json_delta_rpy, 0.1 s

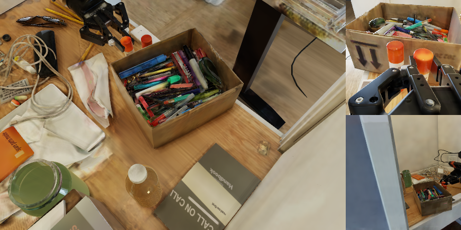R 647 -36 93, -11 95 -29, 99 11 -1, 26. Camera 835 373 572, -28 -34 -89, -77 64 0

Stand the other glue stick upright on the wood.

{"arm": {"position": {"x": 0.0, "y": 0.2, "z": -0.7}, "grip": 0.06}}
